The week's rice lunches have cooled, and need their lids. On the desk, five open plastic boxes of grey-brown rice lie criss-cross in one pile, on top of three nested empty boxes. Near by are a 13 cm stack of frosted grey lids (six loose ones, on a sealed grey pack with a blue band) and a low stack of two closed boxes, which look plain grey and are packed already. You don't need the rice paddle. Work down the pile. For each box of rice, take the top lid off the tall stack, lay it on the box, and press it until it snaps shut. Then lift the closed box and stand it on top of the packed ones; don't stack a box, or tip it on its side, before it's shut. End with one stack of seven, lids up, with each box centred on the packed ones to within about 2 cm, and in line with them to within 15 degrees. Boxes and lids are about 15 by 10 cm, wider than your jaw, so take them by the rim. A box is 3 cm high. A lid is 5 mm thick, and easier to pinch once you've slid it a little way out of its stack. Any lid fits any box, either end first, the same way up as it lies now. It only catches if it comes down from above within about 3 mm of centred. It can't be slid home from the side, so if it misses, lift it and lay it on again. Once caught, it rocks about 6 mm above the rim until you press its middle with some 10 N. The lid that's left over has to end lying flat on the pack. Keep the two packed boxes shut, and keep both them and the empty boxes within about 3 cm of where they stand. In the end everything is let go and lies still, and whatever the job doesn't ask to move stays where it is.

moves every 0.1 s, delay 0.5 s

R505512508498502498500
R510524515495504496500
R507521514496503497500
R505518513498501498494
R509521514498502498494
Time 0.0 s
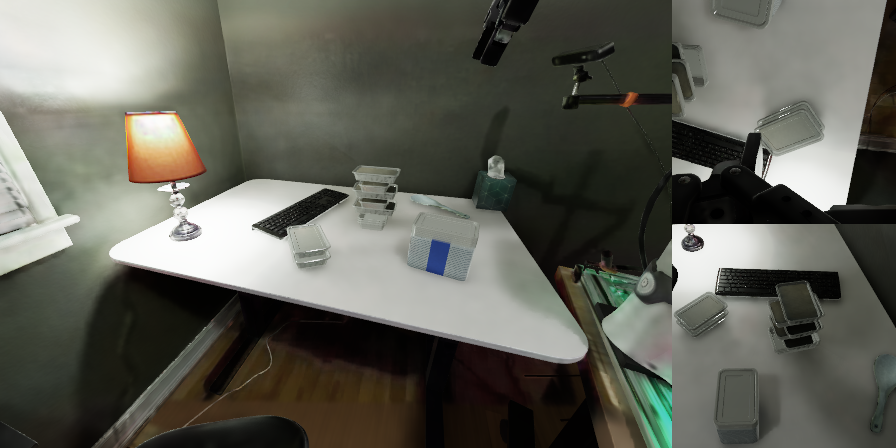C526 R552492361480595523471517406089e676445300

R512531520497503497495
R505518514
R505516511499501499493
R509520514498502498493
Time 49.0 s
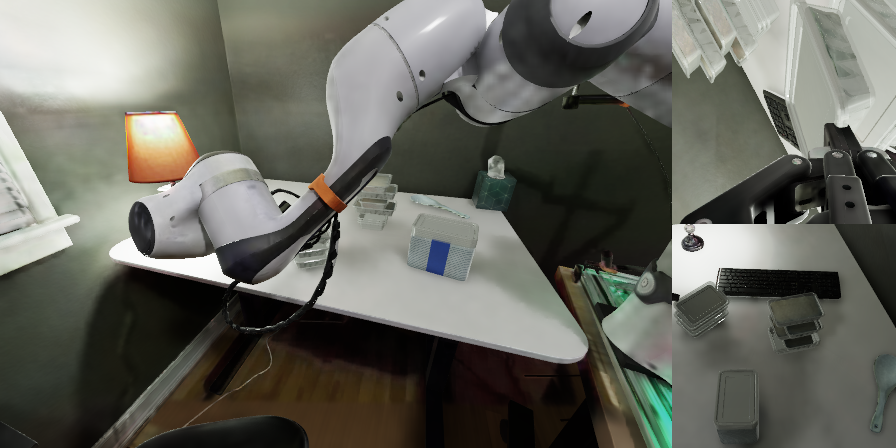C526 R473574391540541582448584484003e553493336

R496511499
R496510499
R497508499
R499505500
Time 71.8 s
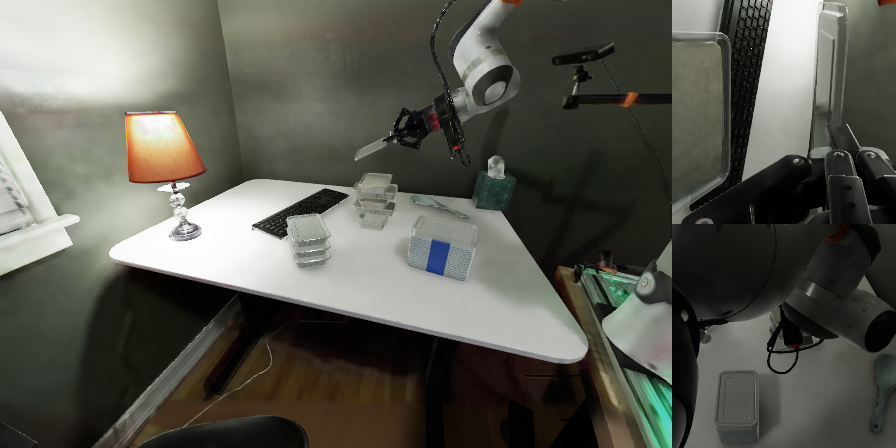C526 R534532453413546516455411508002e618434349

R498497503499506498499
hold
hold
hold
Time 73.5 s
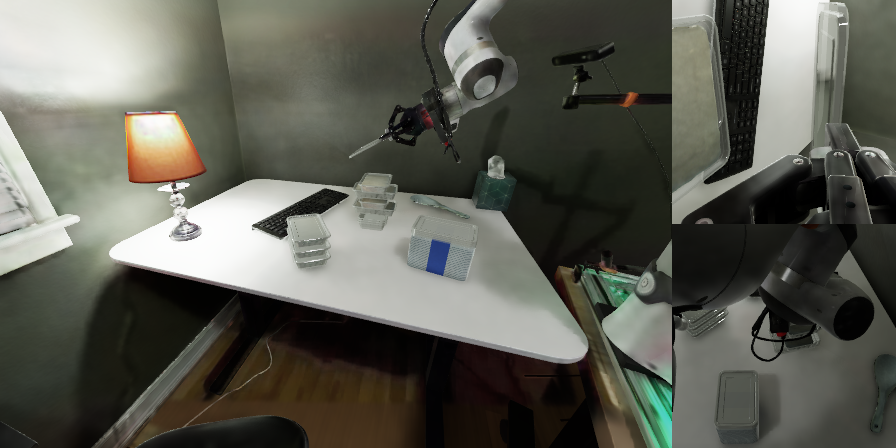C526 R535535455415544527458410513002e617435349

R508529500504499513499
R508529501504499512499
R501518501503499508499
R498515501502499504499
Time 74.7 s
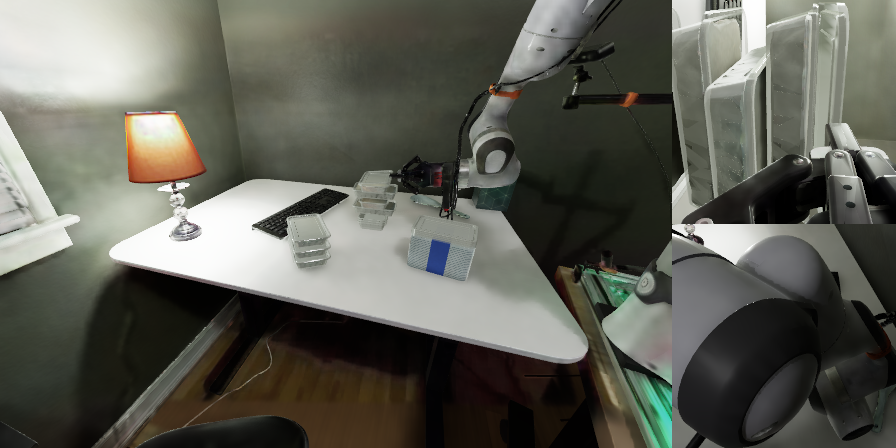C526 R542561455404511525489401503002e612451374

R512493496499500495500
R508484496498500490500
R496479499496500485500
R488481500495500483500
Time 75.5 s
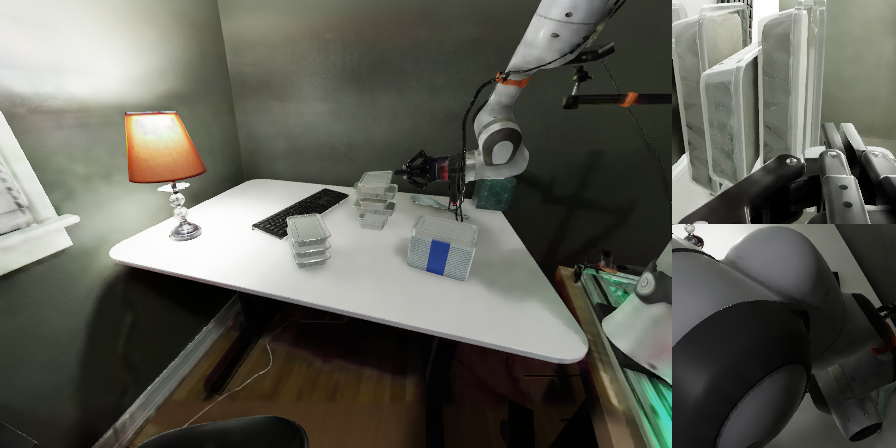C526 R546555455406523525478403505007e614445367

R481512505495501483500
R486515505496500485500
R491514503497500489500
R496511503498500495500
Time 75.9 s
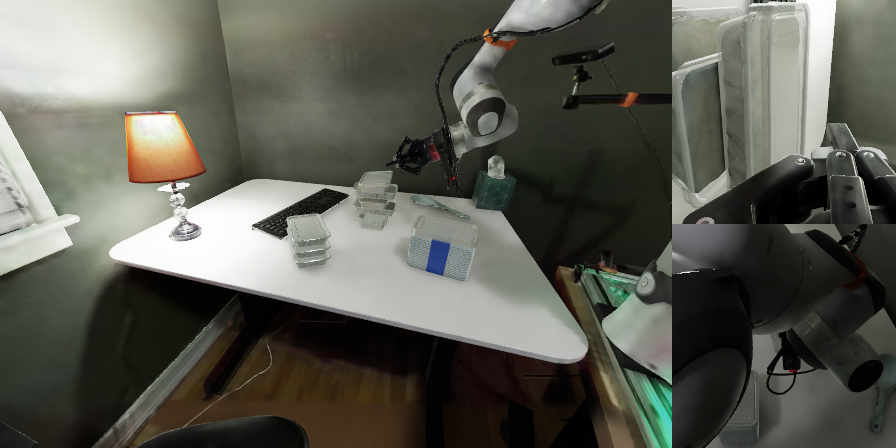C526 R537552457415548522454412512000e611440359

R498509501
R500509501
R499507501500500499500
R498505501
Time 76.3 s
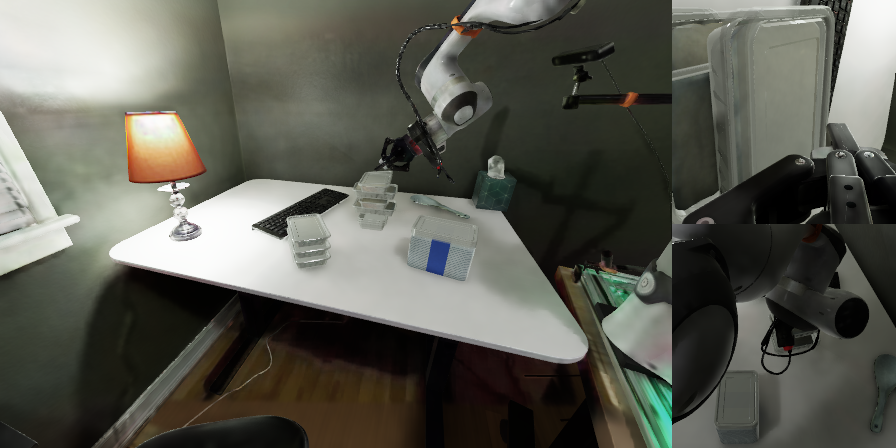C526 R530557458427566519437424516000e606442359

R499506500
R500507500
R500508500
R500506500
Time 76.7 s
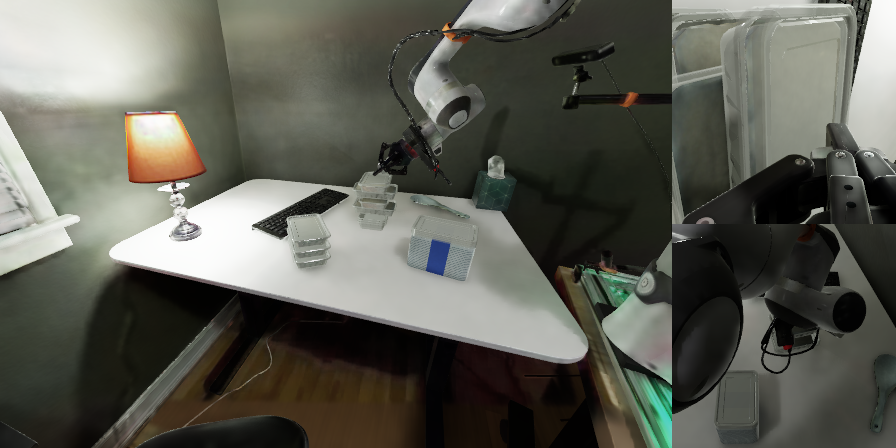C526 R530560458428567519435426517000e604444360

R500504500
hold
R501502500
R501502500
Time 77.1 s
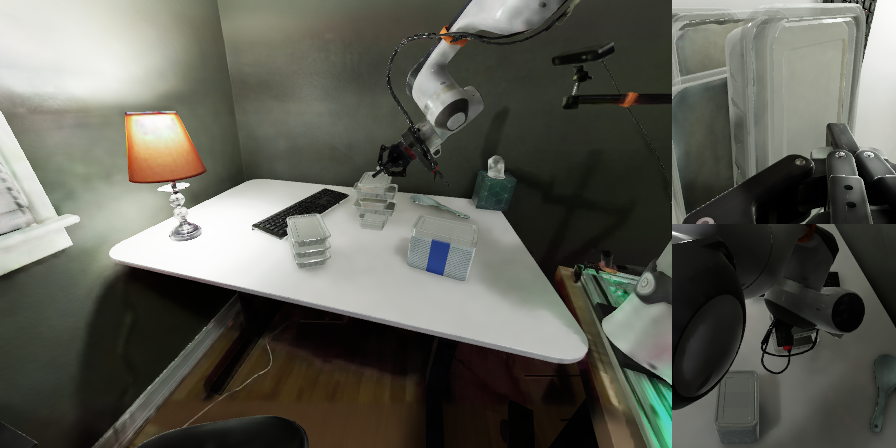C526 R530562458428567519435426517000e603444361

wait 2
R507491498502500505500
R514481497503500510500
R527481493504500515514
R533486490504500517505
R522496492503500511500
R518500493503500511494
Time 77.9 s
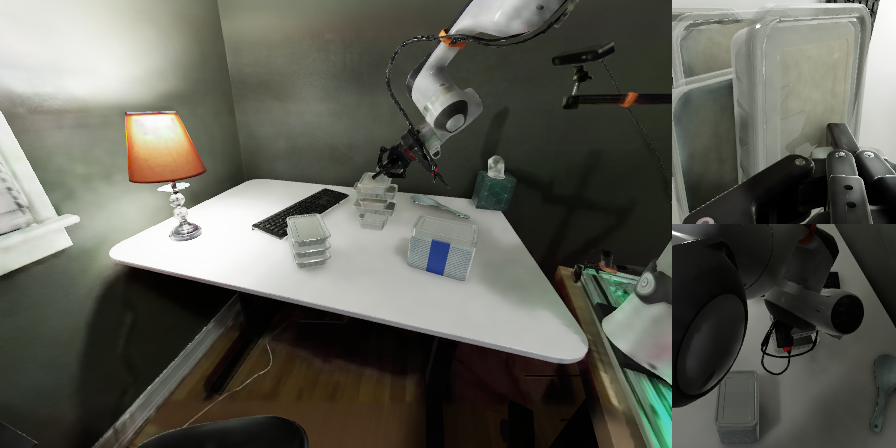C526 R530562458427566519436425517000e605444361

R514501495504500512500
R518504494504500512500
R511508499503500510510
R495507501502499509510
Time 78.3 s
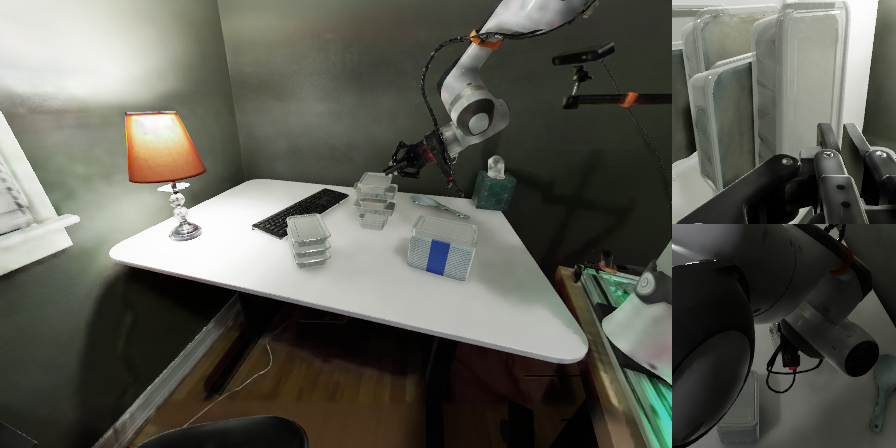C526 R542558456416549523452413513005e611441361

R491510501502499509508
R498506502502500506500
R497498504
R492495503
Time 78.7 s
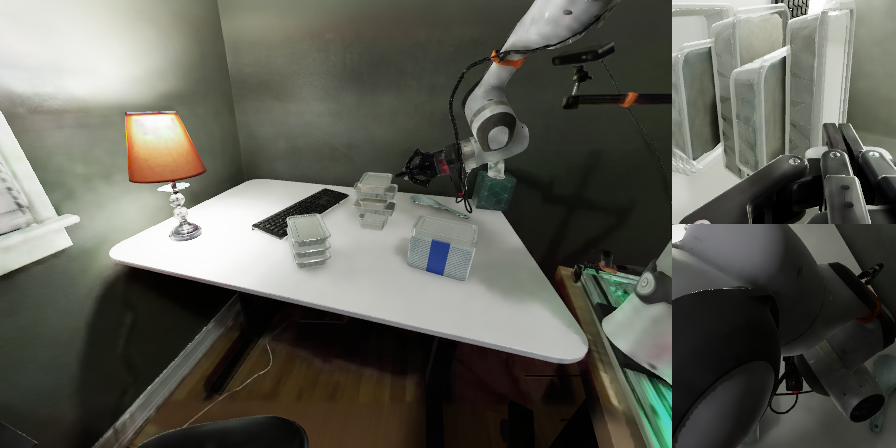C526 R548560454410536525465407509007e614443365

R490498502
R492500502
R492499503
R493498503
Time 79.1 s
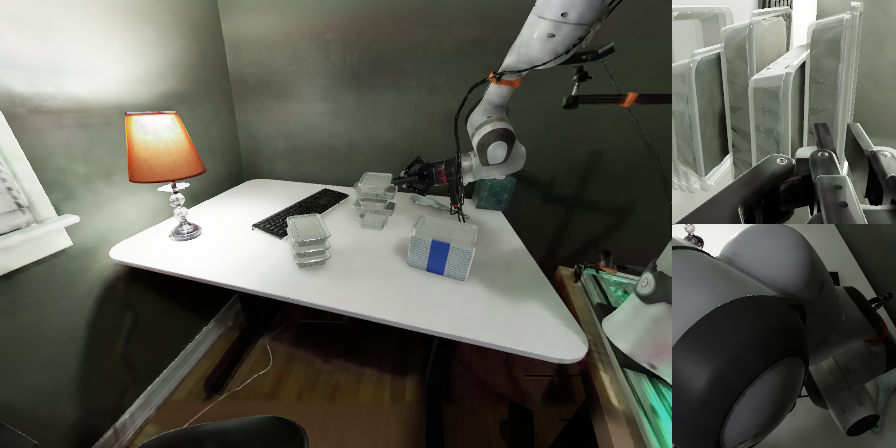C526 R546564455407528525473404507015e613447370

R496498502
R499498501
R499497501
R499497501
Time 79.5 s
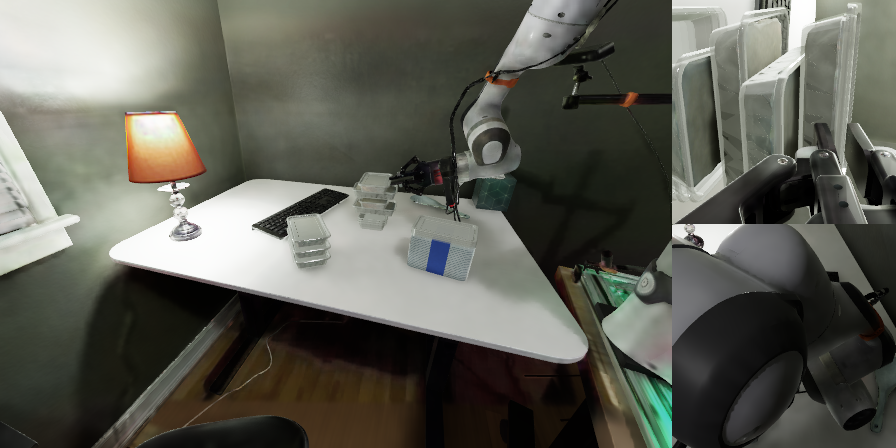C526 R542565455407528525473404507015e612448370

R499497501
R499497500
R499497500
hold
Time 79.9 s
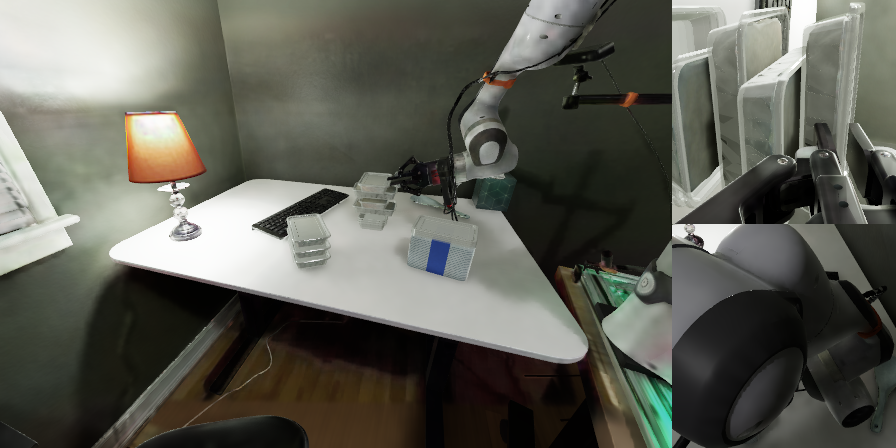C526 R542564456407528525473404507015e611448371

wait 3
R500500500500500500485
R500500500500500500485
R500500500500500500487
R500499500500500500495
hold
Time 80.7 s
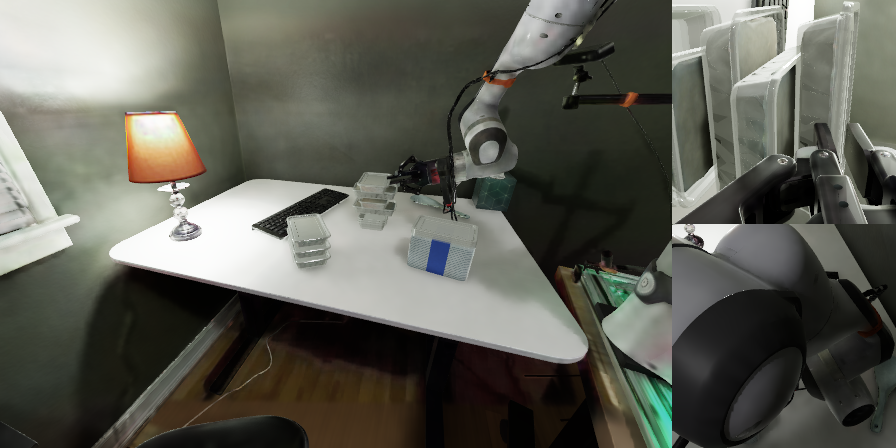C526 R541564456407528525473404507015e611448370

hold
hold
hold
R500491500
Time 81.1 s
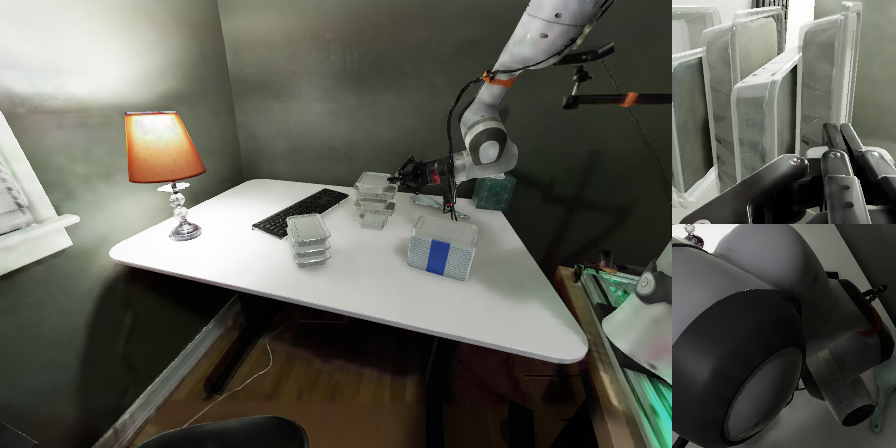C526 R541564456407528525473404507005e611448370

R499483500
R490474493500495499496
R482473485500491498496
R475481480499491497496
R474488480499493497496
R473493478499493498496
R485495486500496499496
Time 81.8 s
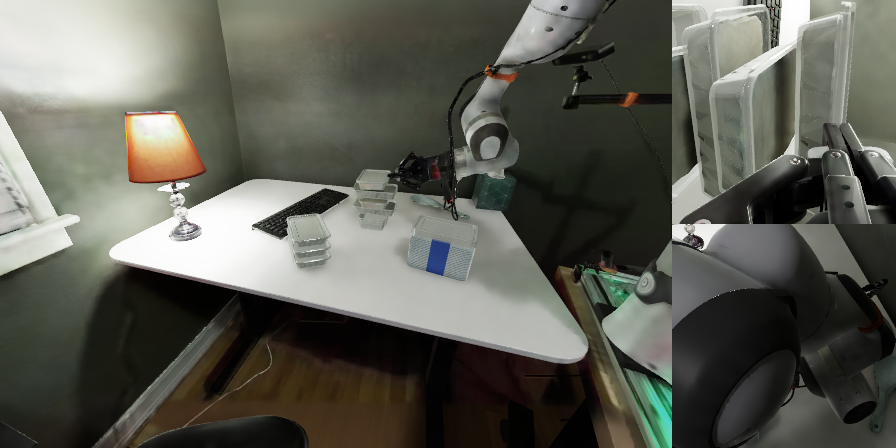C526 R540558455407528523473404506004e612445367

R486495488500497499496
R480496483500495499496
R469494475500493499496
R480497485500496499496
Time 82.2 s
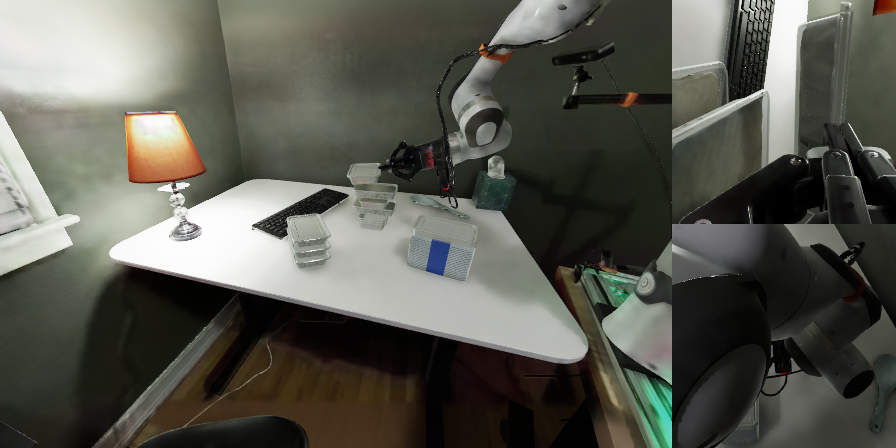C526 R529552446406532511468405504004e612442362

R484497488500497499496
R480498484500496499496
R470497476500493498496
R479498485500496498496
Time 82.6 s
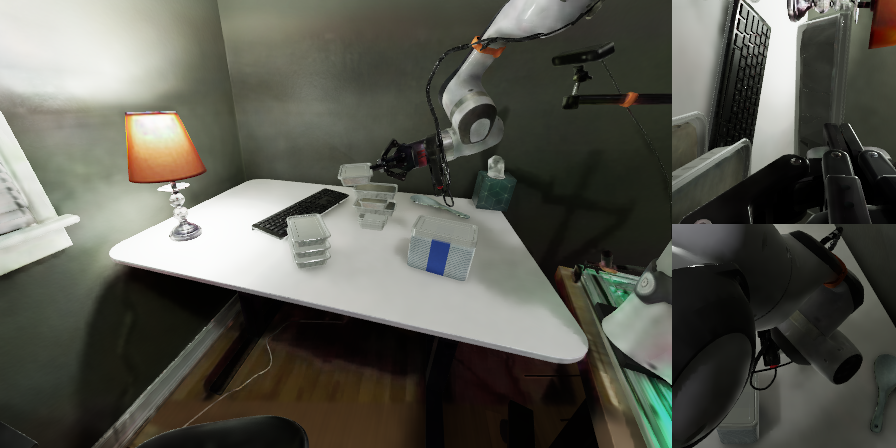C526 R520550438406533504467406501004e611441359

R483499489500497499496
R480501484500496500496
R470501475500493499496
R479502486500496498496
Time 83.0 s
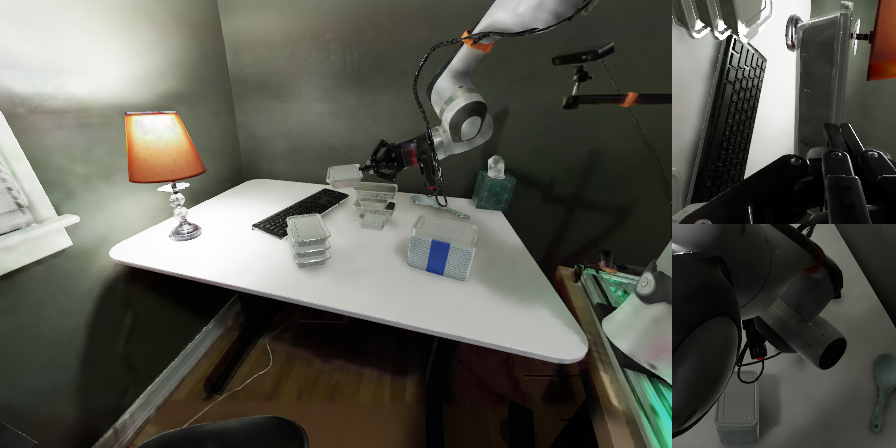C526 R512550430407535498465406499004e609440357

R482502490500496499496
R479504485500495499496
R470507476500493499496
R479504486501496499496
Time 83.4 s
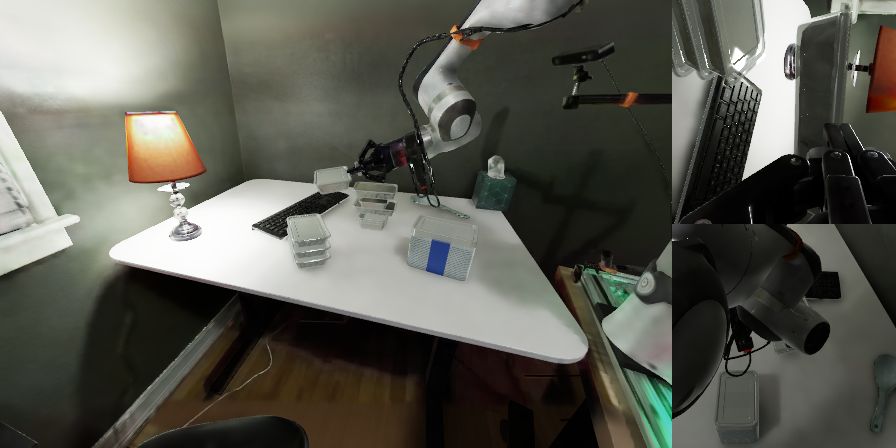C526 R503550422407537492463407497004e606441356

R483506489500496499496
R481510487500494499496
R474513481500493498496
R479518487501493498496
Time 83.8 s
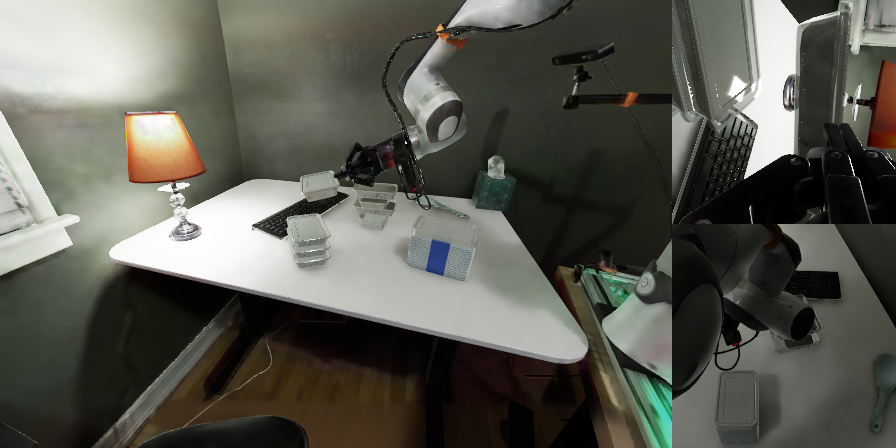C526 R494551415409539485461408494004e603442356

R488521493501494498496
R494524498500496500496
R496523500
R503517503e492509506
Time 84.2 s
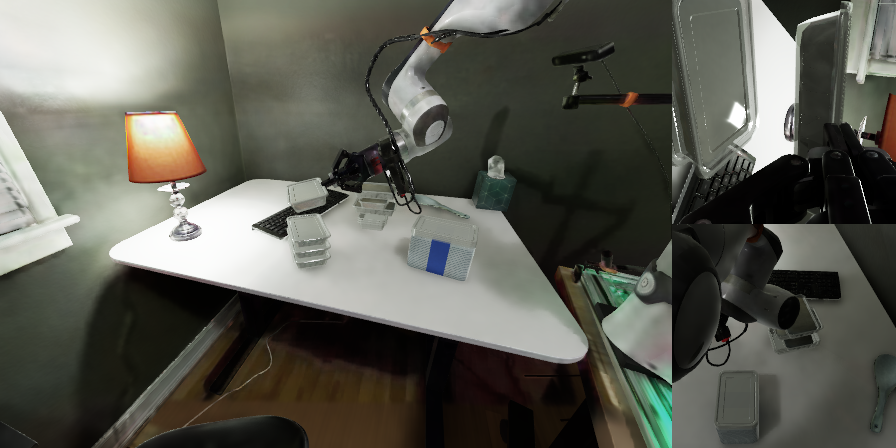C526 R486555408411541478460409490004e598445358

R507512504e495506504
R507508504
R504508502
R503508502
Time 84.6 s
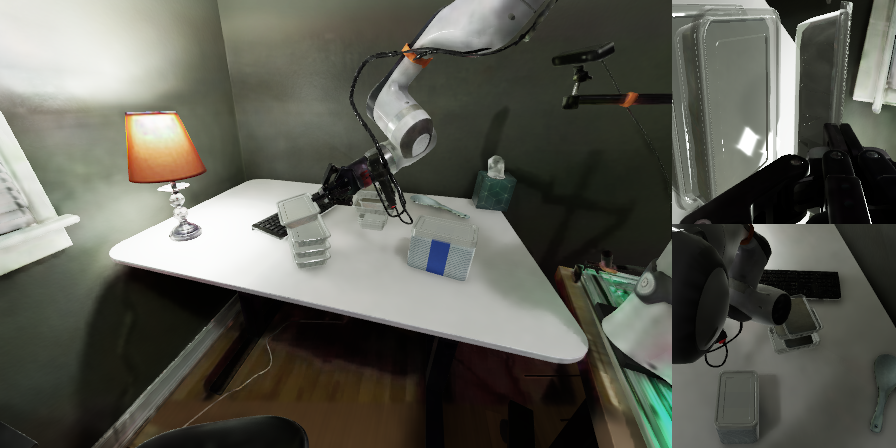C526 R483565406414543474459410487004e593450361

R505510502
R505509502
R504509502
R504510502
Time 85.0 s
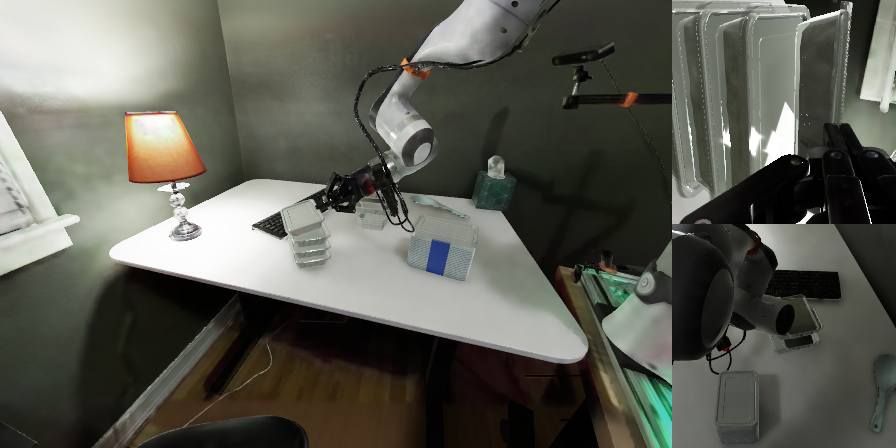C526 R486568407413542474460409487004e592452363

R504511502
R503509502
R502507501
R502506501
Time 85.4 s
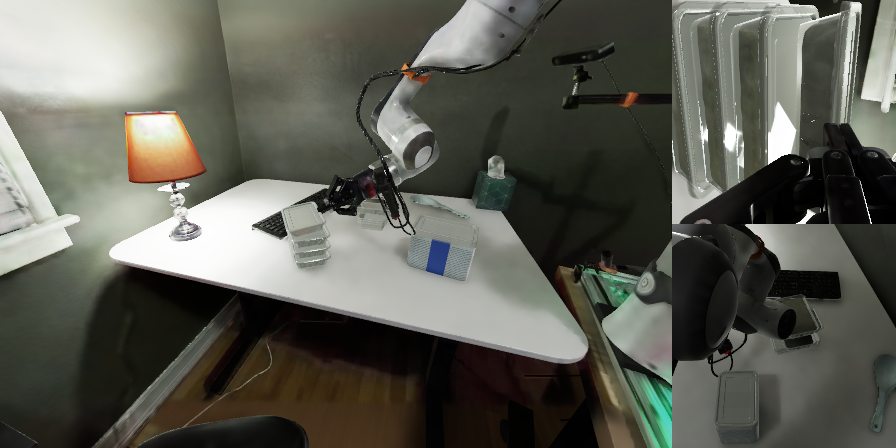C526 R487571407413542474460409487004e591453364

R502506501
R502506501
R502506501
R502505501
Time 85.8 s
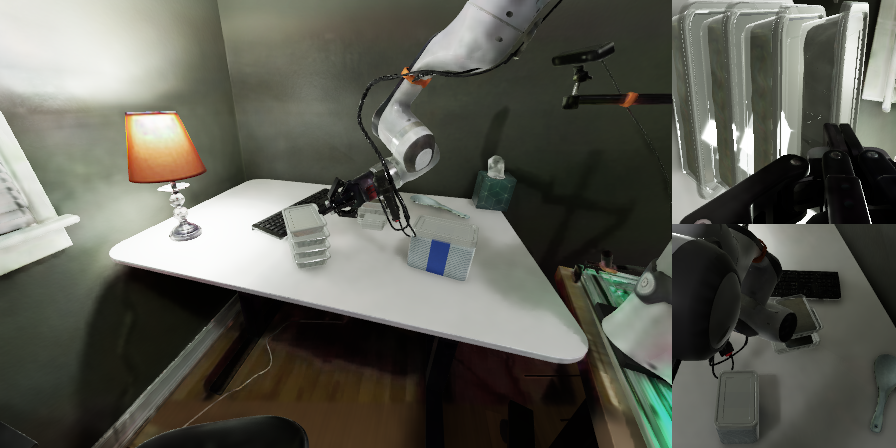C526 R487572407413541473460409488004e591453364

R501503501
R501503501
R501503501500500499514
R501503501500500499511
R501503501500500499510
hold
